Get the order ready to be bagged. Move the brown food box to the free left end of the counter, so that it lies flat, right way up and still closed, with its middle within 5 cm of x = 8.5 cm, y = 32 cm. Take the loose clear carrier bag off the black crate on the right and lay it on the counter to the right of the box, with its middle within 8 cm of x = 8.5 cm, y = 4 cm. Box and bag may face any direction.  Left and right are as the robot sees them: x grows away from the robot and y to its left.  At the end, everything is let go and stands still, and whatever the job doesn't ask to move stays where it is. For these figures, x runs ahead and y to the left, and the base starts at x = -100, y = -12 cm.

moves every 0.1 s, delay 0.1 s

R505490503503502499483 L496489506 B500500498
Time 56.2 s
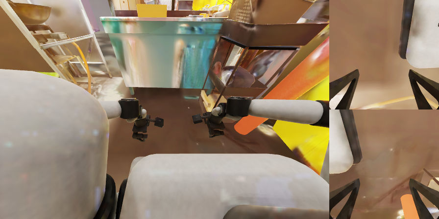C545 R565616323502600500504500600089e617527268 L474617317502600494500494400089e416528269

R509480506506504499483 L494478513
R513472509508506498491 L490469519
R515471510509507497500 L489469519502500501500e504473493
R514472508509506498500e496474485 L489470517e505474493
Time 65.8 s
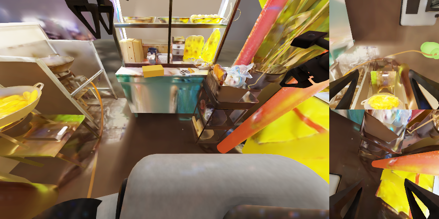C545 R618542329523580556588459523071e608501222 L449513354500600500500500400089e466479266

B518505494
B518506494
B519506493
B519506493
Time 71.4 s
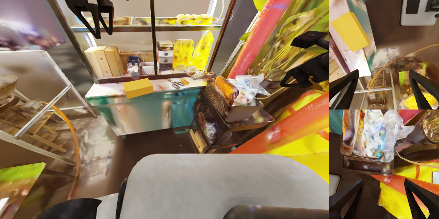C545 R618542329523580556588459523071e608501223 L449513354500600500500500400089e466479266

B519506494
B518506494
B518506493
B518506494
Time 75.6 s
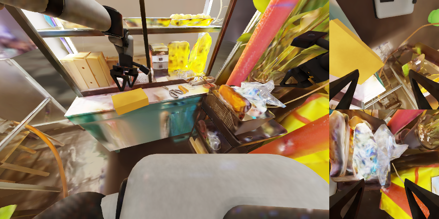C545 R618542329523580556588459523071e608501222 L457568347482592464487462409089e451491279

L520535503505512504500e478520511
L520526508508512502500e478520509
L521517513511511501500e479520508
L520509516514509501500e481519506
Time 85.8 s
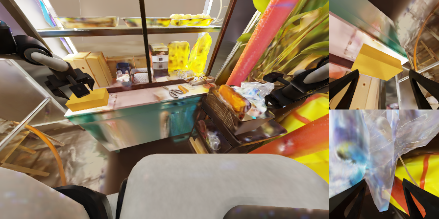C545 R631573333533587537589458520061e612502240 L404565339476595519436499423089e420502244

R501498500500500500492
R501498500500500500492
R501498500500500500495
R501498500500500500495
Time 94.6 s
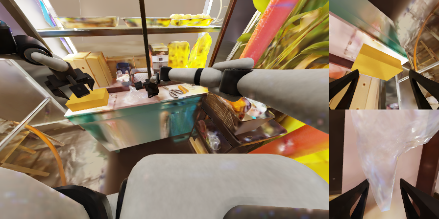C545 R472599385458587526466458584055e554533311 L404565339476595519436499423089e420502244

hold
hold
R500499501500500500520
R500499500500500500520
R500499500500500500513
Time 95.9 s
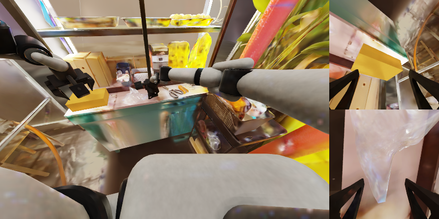C545 R472598384457587525466458584074e556531310 L404565339476595519436499423089e420502244

R516469493
R521469495
R521471492
R521471491
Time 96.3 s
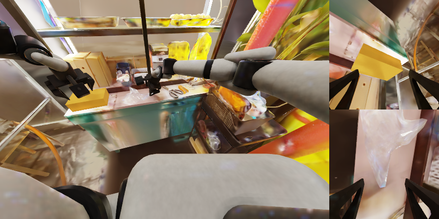C545 R477586380457586525465458584074e563525309 L404565339476595519436499423089e420502244

R521471490
R522472490
R522472490
R522472489
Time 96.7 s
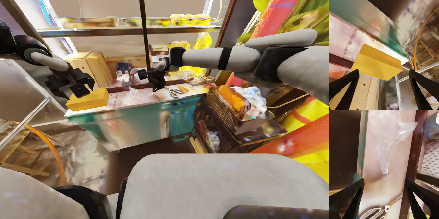C545 R484576375457586525465458584074e571517305 L404565339476595519436499423089e420502244

R521472489
R521471489
R514481495
R507491500e507498497
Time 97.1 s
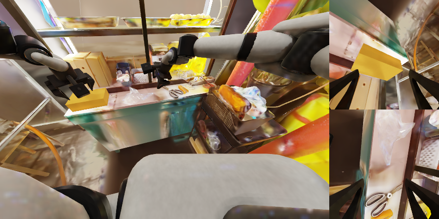C545 R491567371458587526465458584074e577512301 L404565339476595519436499423089e420502244

R502497500e503502501
hold
hold
R502499501
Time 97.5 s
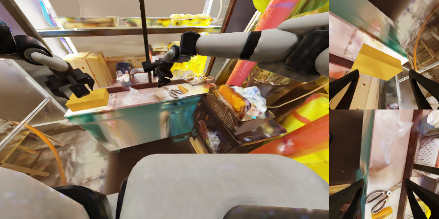C545 R491567371457587526465458584074e578511300 L404565339476595519436499423089e420502244

R501498500
R501498500
hold
hold
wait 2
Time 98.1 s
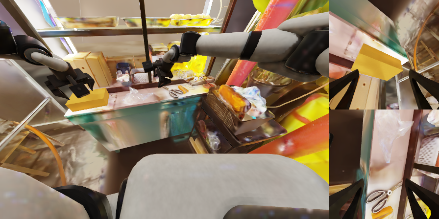C545 R491567371458587526466458584074e579511300 L404565339476595519436499423089e420502244

hold
hold
hold
hold
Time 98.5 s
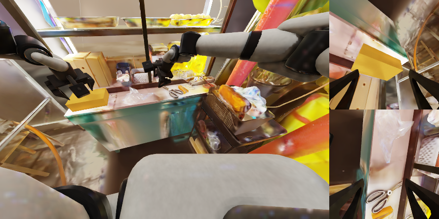C545 R491567371458587526465458584074e579511300 L404565339476595519436499423089e420502244

hold
hold
hold
hold
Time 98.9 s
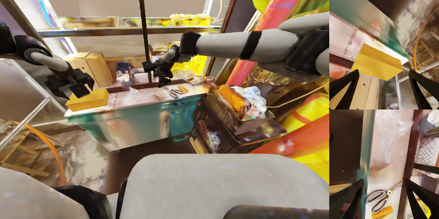C545 R491567371458587526465458584074e579511300 L404565339476595519436499423089e420502244

done
